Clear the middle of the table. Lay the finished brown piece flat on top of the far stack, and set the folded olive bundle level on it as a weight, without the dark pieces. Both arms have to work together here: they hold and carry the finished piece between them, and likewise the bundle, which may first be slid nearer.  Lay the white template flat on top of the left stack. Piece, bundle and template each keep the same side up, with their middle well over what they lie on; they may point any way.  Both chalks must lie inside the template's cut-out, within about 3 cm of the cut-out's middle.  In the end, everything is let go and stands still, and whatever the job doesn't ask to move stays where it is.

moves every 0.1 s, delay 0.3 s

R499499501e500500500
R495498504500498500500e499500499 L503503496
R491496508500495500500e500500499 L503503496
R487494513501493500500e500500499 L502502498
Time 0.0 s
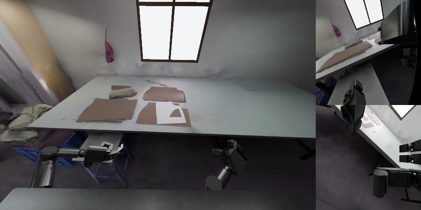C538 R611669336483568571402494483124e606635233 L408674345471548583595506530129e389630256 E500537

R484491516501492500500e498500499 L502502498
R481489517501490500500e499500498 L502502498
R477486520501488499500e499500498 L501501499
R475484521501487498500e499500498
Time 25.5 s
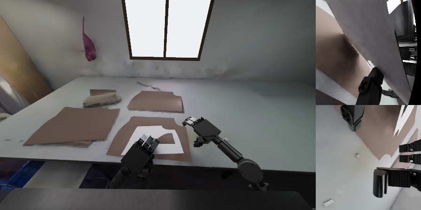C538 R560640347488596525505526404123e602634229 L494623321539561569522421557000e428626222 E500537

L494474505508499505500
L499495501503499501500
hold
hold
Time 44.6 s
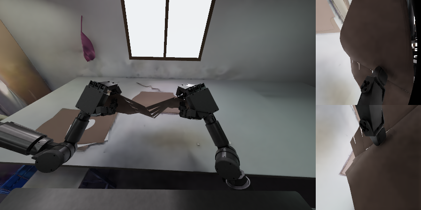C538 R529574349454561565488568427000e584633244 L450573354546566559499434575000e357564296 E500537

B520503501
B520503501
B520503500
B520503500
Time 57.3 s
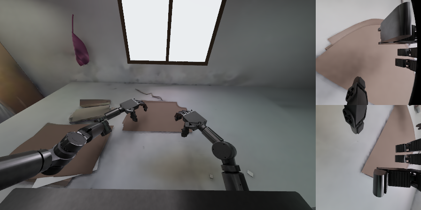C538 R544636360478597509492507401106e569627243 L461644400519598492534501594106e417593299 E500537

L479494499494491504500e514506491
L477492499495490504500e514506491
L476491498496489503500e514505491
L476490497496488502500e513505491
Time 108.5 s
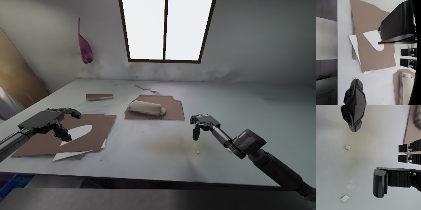C538 R568642356484598494459488410120e631620265 L381611334516599502460505591123e329539252 E500537

B480502499
B481502499
B481502500
B481502500
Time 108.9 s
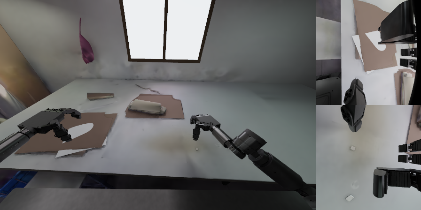C538 R568642356484598494459488410120e631620265 L381611334516599502460505591123e329539252 E500537

B480502500
B480502500
B480502500
B480502499
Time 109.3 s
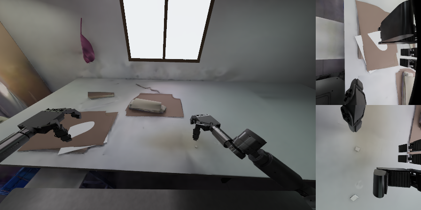C538 R568642356484598494459488410120e631620265 L381611334516599502460505591123e329539252 E500537

B480502499
B480502500
B480502500
B480502500
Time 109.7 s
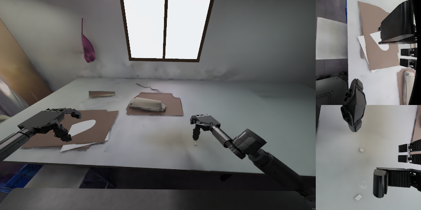C538 R568642356484598494459488410120e631620265 L381611334516599502460505591123e329539252 E500537

B480502500
B480502500
B480502499
B480502499
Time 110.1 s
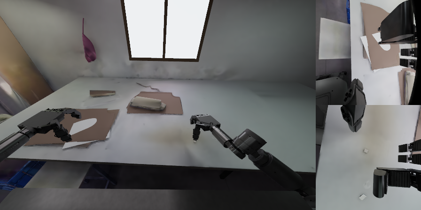C538 R568642356484598494459488410120e631620265 L381611334516599502460505591123e329539252 E500537

B480502500
B480502500
B480502500
B480502500
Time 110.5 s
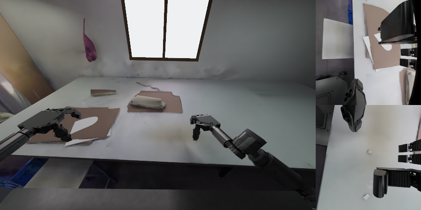C538 R568642356484598494459488410120e631620265 L381611334516599502460505591123e329539252 E500537

B480502499
B481502499
B486502500
B491501500
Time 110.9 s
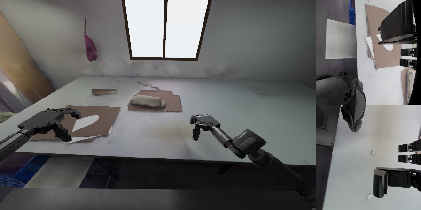C538 R568642356484598494459488410120e631620265 L381611334516599502460505591123e329539252 E500537

B495501500
hold
hold
hold
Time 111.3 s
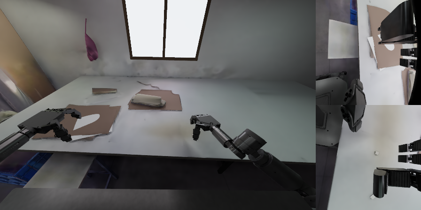C538 R568642356484598494459488410120e631620265 L381611334516599502460505591123e329539252 E500537

R500500500e500501500 L500501500e500500500
R500501500e500502500 L500502500e500501500
R500502500e500503500 L500502500e500502499
R500502500e500503501 L500502500e500502499
R500503500e500504501 L500503500e501502498
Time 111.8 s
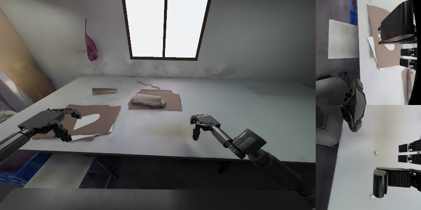C538 R568642356484598494459488410120e631620265 L381611334516599502460505592123e329539252 E500537

R500503500e501505501 L500503500e501502498
R500502500e501505502 L500503499e501502496
R500504500e500505501 L500503500e501502498
R500503500e500504500 L500503500e501502499
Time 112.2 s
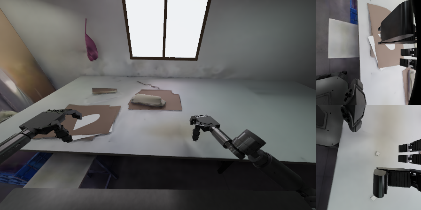C538 R568643356483598493460487409120e631620264 L381612334517599502460505592123e328540252 E500537

R500503500e500505501 L500503500e500502498
R500504500e500505501 L500503500e501503497
R500503500e501506502 L500504500e501503497
R500503500e501506503 L500504500e501503496
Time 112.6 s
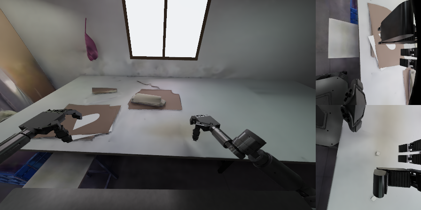C538 R568643356483598494459487409120e631620264 L382612334517599501460506592123e329540252 E500537

R500505500e500505500 L500502501e501502498
R500503500e500504500 L499503500e501502499
R500503500e500504501 L500503500e500502498
R500503500e501505501 L500504500e501503498
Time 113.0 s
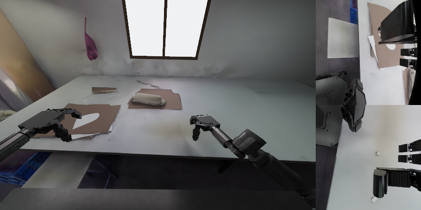C538 R568642356483598494459487410120e631620264 L381611334517599502460505592123e328540252 E500537

R500503500e501506501 L500504500e501503497
R500503500e501506502 L500503500e501502496
R500504499e501504500 L500500501e501501498
Re500502500 Le500500499
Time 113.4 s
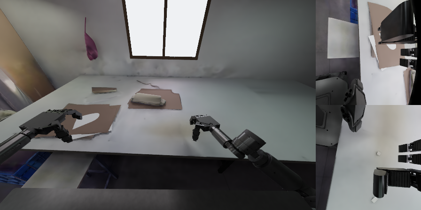C538 R568643356483598494460487409120e631620264 L382613334517599501460505592123e328540252 E500537

Re500502500 Le500500499
Re500501500 Le500500499
Re500501500 Le500500499
hold
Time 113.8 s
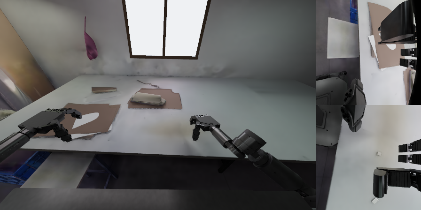C538 R568642356483598494460487409120e631620265 L381611334517599502460505592123e329539252 E500537

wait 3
R500512500
R499523499
R499526498500501501500
R499526498
R500516499
R500504500
hold
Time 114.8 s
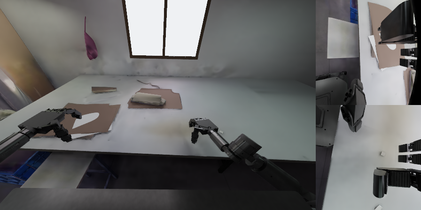C538 R567651355482598494459487410121e629622261 L381611334517599502460505592123e329539252 E500537

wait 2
R494508501500504500500
R487516501500509500500
R487515499499508500500
R490512497499506500500
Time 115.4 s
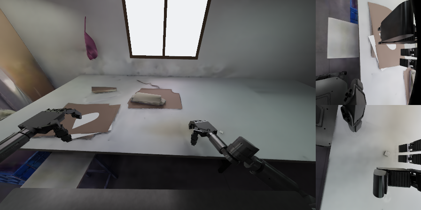C538 R567654355482598494458487410121e627624258 L381611334517599502460505592123e329539252 E500537

R495508495500503500500
R499505492
R500503487
R500502484
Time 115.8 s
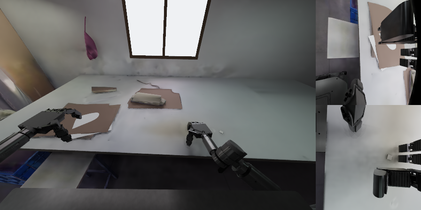C538 R563659355482598496449487415121e616629256 L381611334517599502460505592123e329539252 E500537

R500502484
R500502484
R500502484
R500502484
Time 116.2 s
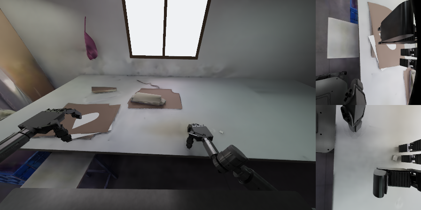C538 R562660351481598496449487415124e616631252 L381611334517599502460505592123e329539252 E500537

R500501491
R500502497
hold
hold
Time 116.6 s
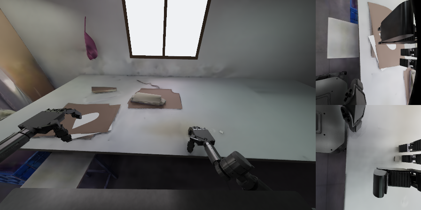C538 R562660344481598497449487415124e616632246 L381611334517599502460505592123e329539252 E500537

R500501489
R500501479
R501502477
R501502477
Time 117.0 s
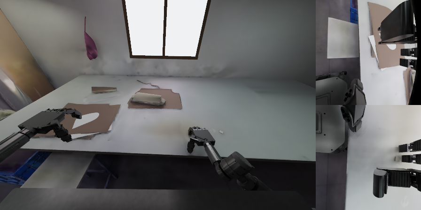C538 R562660343481598497449487415124e616632245 L382611334517599502460505592123e329539252 E500537

R500501476
R500501476
R500502477
R500501477e493501469
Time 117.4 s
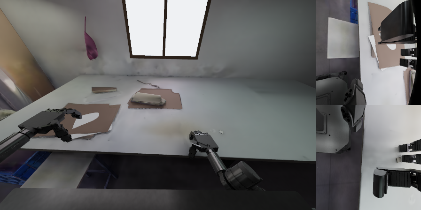C538 R562660333481598497449487415124e617633236 L382611334517599502460505592123e329539252 E500537

R500501476e492500466
R500502476
R500502476
R500501476
